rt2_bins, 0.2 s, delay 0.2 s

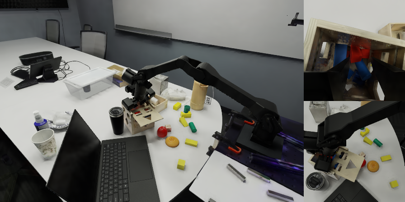R 584 66 113, 35 -16 -92, -16 -98 11, 42. Camera 58 607 618, 52 -67 -53, -78 -63 2

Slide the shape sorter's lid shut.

0 115 141 146 143 133 119 255
